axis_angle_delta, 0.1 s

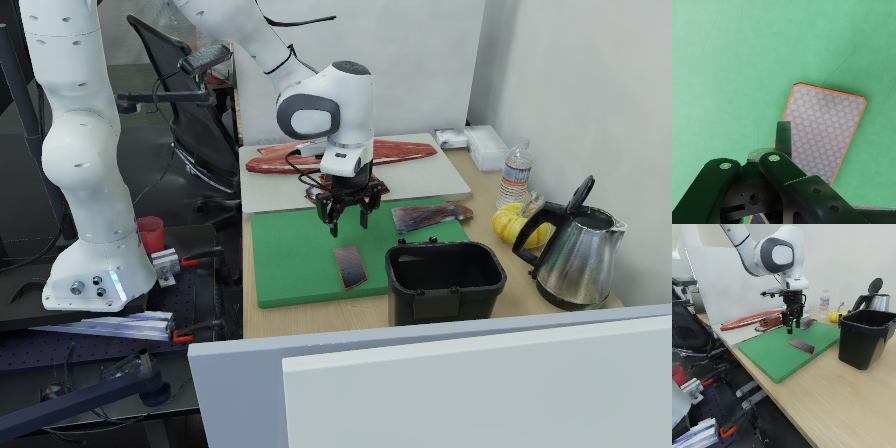R 479 -41 83, 0 0 -100, 96 27 0, 66. Camera 285 -944 741, 15 81 -57, 98 -18 0

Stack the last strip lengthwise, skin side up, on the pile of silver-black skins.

position: -0.3 -2.1 -0.2; rotation: -0.01 -0.01 -1.00 6.5; gripper: 6.6
